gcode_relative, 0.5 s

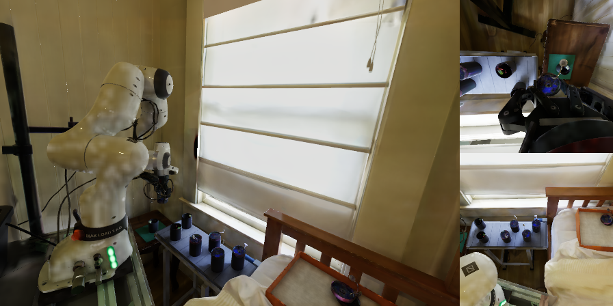R 287 410 17, 1 2 -100, -28 96 2, 60. Camera -13 -613 556, 59 78 -22, 81 -58 7

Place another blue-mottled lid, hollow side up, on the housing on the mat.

G91 G1 X-21.4 Y95.4 Z-81.6 A0.3 B0.0 C0.2 S19.9
